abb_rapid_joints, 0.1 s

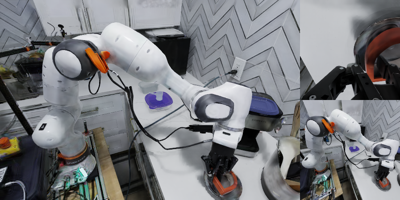R joints -25 19 -11 -104 -20 118 78, 461 -418 58, -28 -25 -93, 94 -26 -21, 33. Camera 139 -568 602, 35 74 -57, 90 -44 -2
MoveAbsJ [-25.3,19.4,-10.6,-103.8,-19.9,118.4,77.9], vmax, fine, tool0;
g_MoveTo 32.8;

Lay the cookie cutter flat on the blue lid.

MoveAbsJ [-25.3,19.7,-10.7,-103.9,-20.1,118.8,78.2], vmax, fine, tool0;
g_MoveTo 32.9;
